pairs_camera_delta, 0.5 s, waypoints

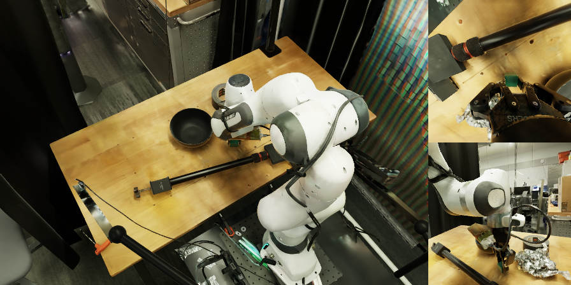R 78 -6 1435, -1 56 83, -100 -2 0, 34. Camera 1210, 0 -56 -83

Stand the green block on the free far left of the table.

position x=-82 y=-60 z=-96 rotation rx=-0.2 ry=+0.0 rz=-0.1 grip=-34
